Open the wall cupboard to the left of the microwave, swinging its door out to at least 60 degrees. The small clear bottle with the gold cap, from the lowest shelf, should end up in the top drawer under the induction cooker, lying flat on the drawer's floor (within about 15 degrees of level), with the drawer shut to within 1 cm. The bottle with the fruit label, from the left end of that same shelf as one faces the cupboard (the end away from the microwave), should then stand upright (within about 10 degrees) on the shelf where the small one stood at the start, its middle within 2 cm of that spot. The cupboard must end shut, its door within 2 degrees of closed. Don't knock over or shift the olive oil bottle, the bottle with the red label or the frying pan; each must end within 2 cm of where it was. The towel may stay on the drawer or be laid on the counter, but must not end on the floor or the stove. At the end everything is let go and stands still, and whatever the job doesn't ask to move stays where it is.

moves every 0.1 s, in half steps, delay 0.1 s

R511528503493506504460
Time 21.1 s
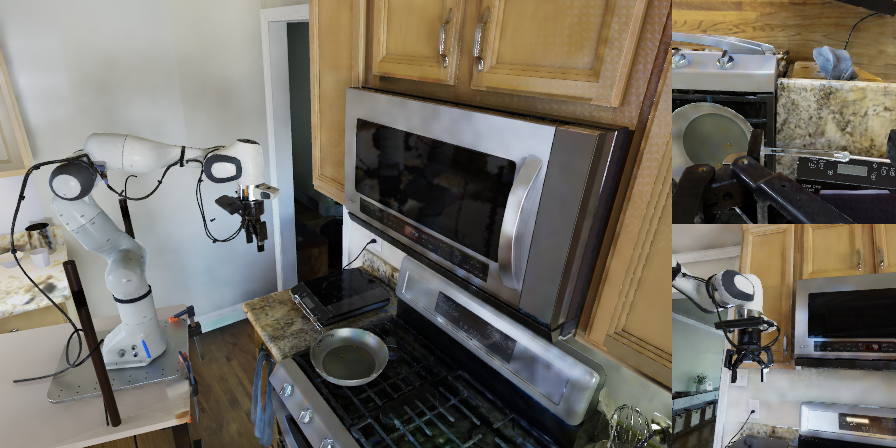C524 R441668561501600490446509583088e323598547

R520556504487510506460
R532580506480514511460
R533572504482512508460
R535576505478512505460
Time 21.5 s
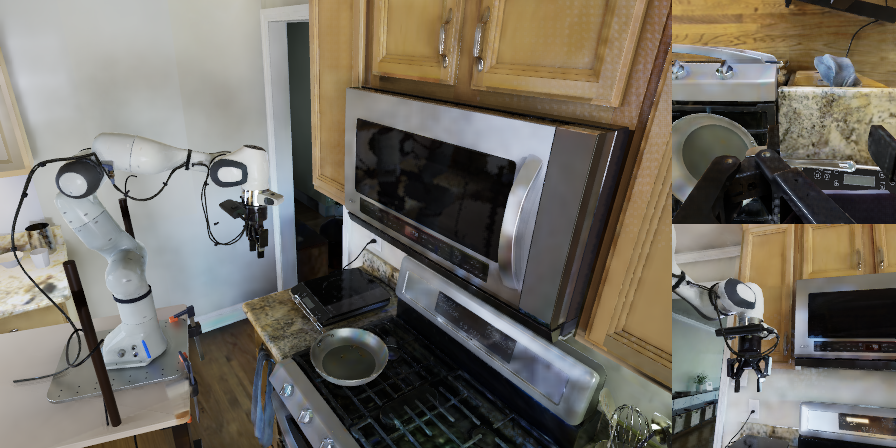C524 R442676562495599485449510585058e328597549

R537578503478514503460
R537582504477514501460
R530566503481510500460
R523572505482508496469
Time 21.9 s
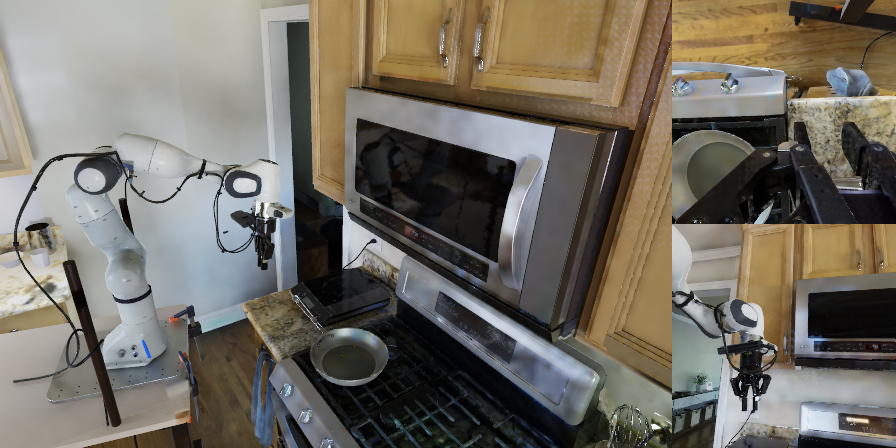C524 R446688564490597476454517587022e337596553

R515576506480504490478
R509586508479504486487
R502570506484502489500
R496572508485498486500
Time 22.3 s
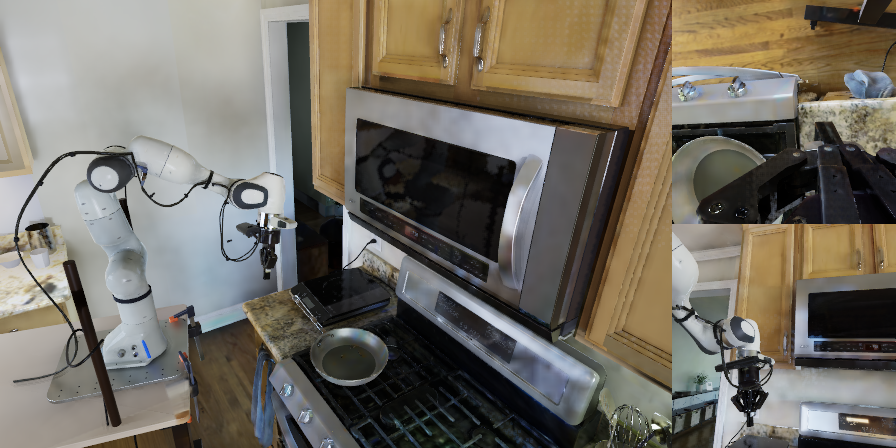C524 R447700565492594467456526586000e343596555

R492574509484496482500
R489584512482496478500
R487568513485496482500
R484572514487494479500
